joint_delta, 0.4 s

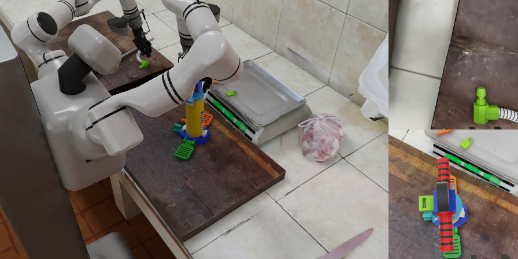R joints 93 49 -122 -95 -68 -96 225, 315 -97 327, 22 13 -97, 50 -87 0, 31. L joints -52 -68 109 24 102 78 8, 448 468 92, 22 -3 -98, -23 97 -8, 26. Camera -221 -833 1010, 42 60 -68, 82 -58 0

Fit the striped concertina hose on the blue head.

R500500500500500500500501 L498491510483501541511499
